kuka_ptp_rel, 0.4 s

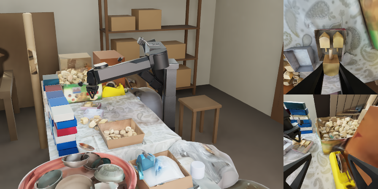R joints 18 5 -2 -149 -3 -2 63, 400 -215 196, 93 0 -37, 1 -100 3, 99. L joints 79 -12 -98 91 99 64 -68, 555 10 97, 1 0 -100, -26 -96 0, 32. Torso joints 100. Base. Camera 387 1969 816, -9 -94 -34, -100 9 0

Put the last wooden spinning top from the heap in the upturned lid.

L: PTP_REL {A1 -1.15, A2 0.37, A3 -0.10, A4 -0.97, A5 -0.28, A6 -0.52, A7 0.71}
L: GRIP(26.4)
